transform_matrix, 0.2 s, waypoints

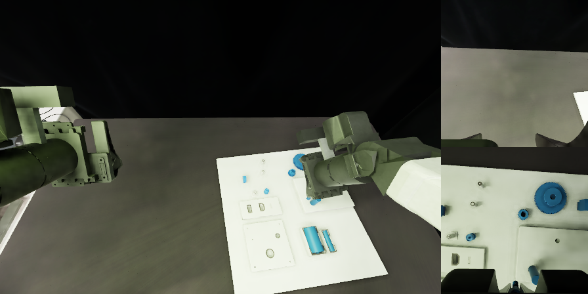R 299 -231 96, 33 3 -94, 14 -99 2, 10. L 333 245 234, 74 -1 -67, -1 -100 0, 72. Camera 142 13 564, 56 -3 -83, -5 -100 0
right matrix: 0.935 0.137 0.328 0.299 0.135 -0.990 0.028 -0.231 0.329 0.018 -0.944 0.096; gripper: 0.010
left matrix: 0.670 -0.013 0.743 0.333 -0.010 -1.000 -0.009 0.245 0.743 -0.002 -0.670 0.234; gripper: 0.072

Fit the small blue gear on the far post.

right matrix: 0.919 0.267 0.289 0.270 0.261 -0.963 0.062 -0.199 0.295 0.018 -0.955 0.105; gripper: 0.000
left matrix: 0.671 -0.013 0.741 0.333 -0.009 -1.000 -0.009 0.245 0.741 -0.001 -0.671 0.234
